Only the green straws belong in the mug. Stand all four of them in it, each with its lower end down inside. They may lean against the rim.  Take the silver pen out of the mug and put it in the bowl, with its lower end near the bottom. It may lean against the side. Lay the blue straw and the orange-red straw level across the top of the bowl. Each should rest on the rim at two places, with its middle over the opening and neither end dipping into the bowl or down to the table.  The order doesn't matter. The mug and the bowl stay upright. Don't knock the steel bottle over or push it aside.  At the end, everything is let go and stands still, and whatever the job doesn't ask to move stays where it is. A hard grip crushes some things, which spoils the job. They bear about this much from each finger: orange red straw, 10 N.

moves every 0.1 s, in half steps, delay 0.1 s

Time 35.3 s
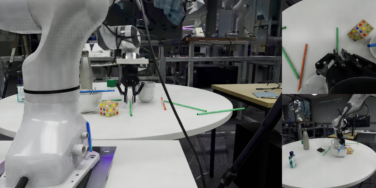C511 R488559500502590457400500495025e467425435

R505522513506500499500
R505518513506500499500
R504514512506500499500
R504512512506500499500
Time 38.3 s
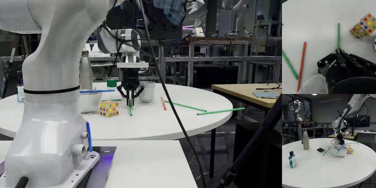C511 R488562501503591459400501495008e467426436

R500460504508494502500
R503424514524484503500
R504396520537474505500
R505370527550466510500
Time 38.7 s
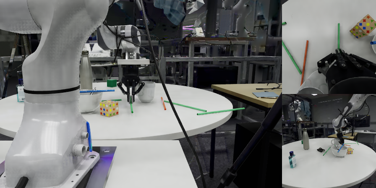C511 R490555505504595468400501490008e466420430

R503356528558460515500
R501354531562458519500
R503356535563458521500
R504364546562456524500
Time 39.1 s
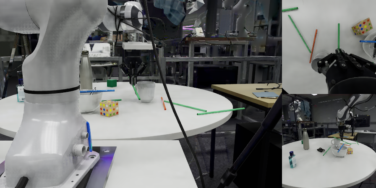C511 R491537512502600496404500473008e465409417

R507370555561456526500
R508378570559456530500
R513384584559456530500
R516402603555456532500
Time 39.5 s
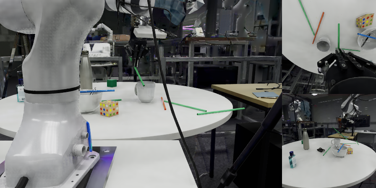C511 R493516519486596526411499454008e465402405

R516414616552456534500
R513446622544460536500
R515472626537464535500
R512504612527472529500
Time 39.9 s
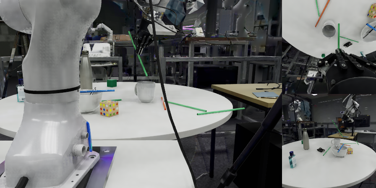C511 R497503532465583545422501437008e470404407

R509522597521478523500
R501518574514484518500
R495506555509488513500
R492494540508492511500
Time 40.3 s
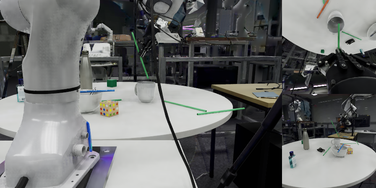C511 R499508540458578547426501433008e477410413

R491486530507492510500
R491486525507494510500
R492488523506494511500
R496492518505496509500
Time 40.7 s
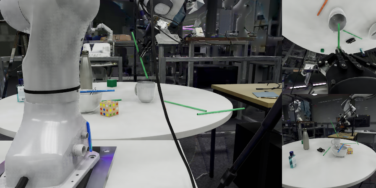C511 R499507543456576547427500432008e478411415

R499498514503496505500
R500500509
R498502505
hold
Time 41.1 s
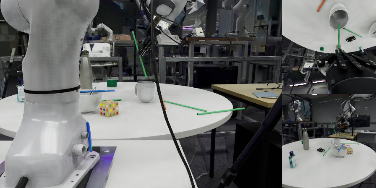C511 R499506545453574548428499430008e480413416

hold
R498498496
R500498496
R500498496
R500498496
R500498496
R500498496
R500498496
R500498496
R500498496
R500500496
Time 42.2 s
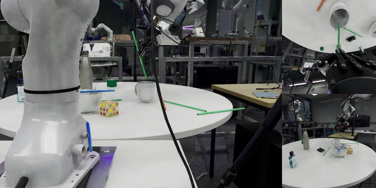C511 R498506545453574548429499430008e480413416

R500500496
R500502496
R500502496
R500504496
R500502496
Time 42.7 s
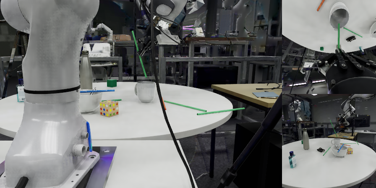C511 R498506545453574548429500430008e480413416

hold
hold
hold
hold
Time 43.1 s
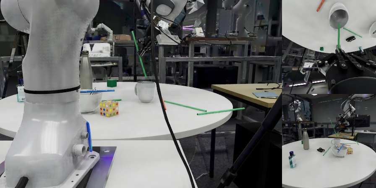C511 R498506544453574548429499430008e480413416

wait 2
R502528499
R504554495
R506584494
R512606501
R513610507
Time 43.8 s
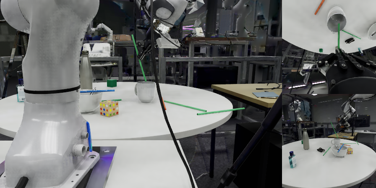C511 R498514542452575546429498430008e481414417

R514604509505502497500
R514582513505502497500
R510562515505502497500
R508542516505500497500
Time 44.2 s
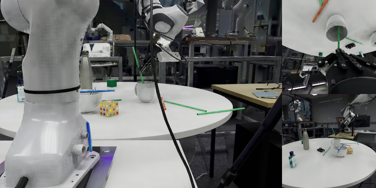C511 R499527540453575546428497430008e484418420

R508530519505500497500
R506520520508500498500
R506514520508502498500
R506510520506502499500
